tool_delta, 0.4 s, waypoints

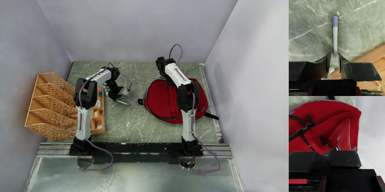R 251 834 592, 60 77 20, 80 -57 -21, 0. L -179 942 545, 30 91 -27, -37 -15 -92, 27. Camera 960, 3 85 52, 100 -3 0

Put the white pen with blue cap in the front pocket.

R500500500500500500500 L502504490498498499473
